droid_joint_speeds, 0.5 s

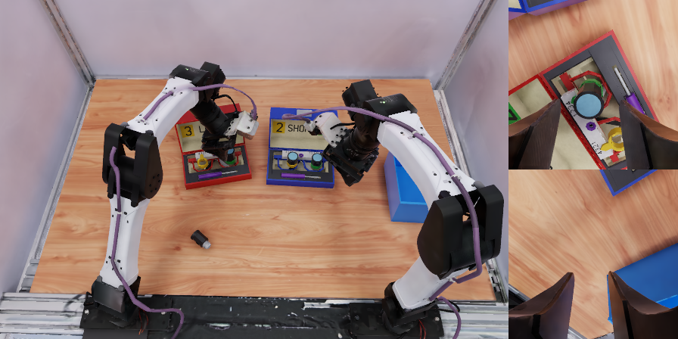R joints 17 93 83 -68 -9 -37, 295 -211 155, 15 20 -97, 83 -56 1, 35. L joints -21 133 121 -76 32 88, 413 89 89, -15 -52 -84, -95 32 -3, 56. Camera -184 -10 942, 53 3 -85, 3 -100 -2

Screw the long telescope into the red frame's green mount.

[0.00, 0.00, 0.00, 0.00, 0.00, 0.00, 0.62, -0.10, -0.14, 0.10, 0.19, -0.38, -0.89, 0.38]
